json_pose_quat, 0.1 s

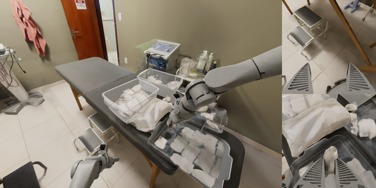R 490 -168 106, 34 5 -94, 28 -96 5, 30. L 429 233 -200, 48 1 -88, 2 -100 1, 119. Base. Camera 53 25 648, 81 -1 -59, 0 -100 2
{"right": {"position": [0.490, -0.168, 0.106], "rotation": [0.002, 0.974, 0.143, 0.176], "gripper": 0.030}, "left": {"position": [0.429, 0.233, -0.200], "rotation": [0.000, 0.968, 0.013, 0.249], "gripper": 0.119}, "base": [0.000, 0.000, 0.000]}

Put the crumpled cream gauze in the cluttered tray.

{"right": {"position": [0.491, -0.171, 0.112], "rotation": [0.002, 0.974, 0.142, 0.177], "gripper": 0.027}}
